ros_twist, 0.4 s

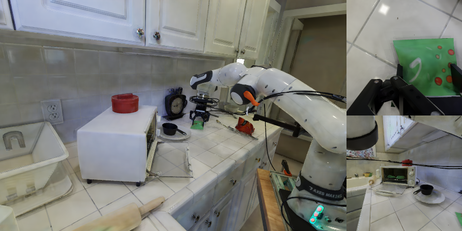R 519 -439 13, -2 47 -88, 100 3 0, 66. Camera 348 647 435, 29 -90 -31, -94 -33 6

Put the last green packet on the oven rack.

twist: {linear: {x: 0.001, y: 0.000, z: 0.084}, angular: {x: 0.00, y: 0.00, z: 0.00}}
gripper: {position: 0.026}
